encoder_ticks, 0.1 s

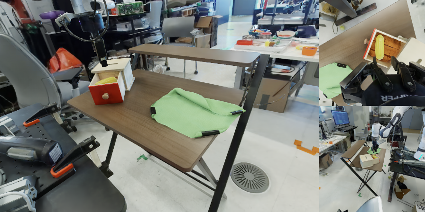R joints 6 26 11 -118 -10 144 43, 565 178 160, 1 0 -100, 32 95 0, 44. Camera 295 -458 342, 54 66 -52, 73 -68 -10
2122,2341,2171,701,1933,3689,2534,44

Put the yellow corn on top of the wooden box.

2127,2385,2162,715,1922,3718,2539,44
